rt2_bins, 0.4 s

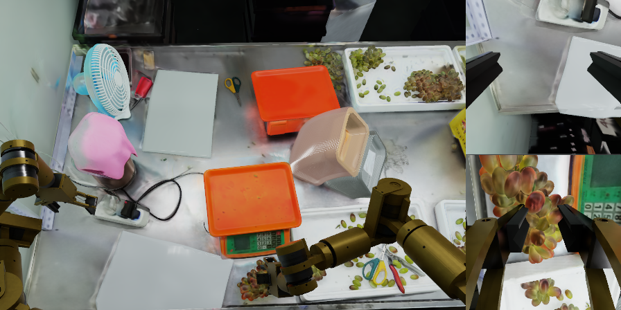R 213 -72 95, 23 12 -97, 96 11 24, 31. L 344 490 234, -1 1 -100, -1 -100 -1, 91. Camera -6 48 1335, 45 0 -89, 4 -100 2

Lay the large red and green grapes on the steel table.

0 127 129 125 128 128 128 178 128 128 128 128 128 128 0
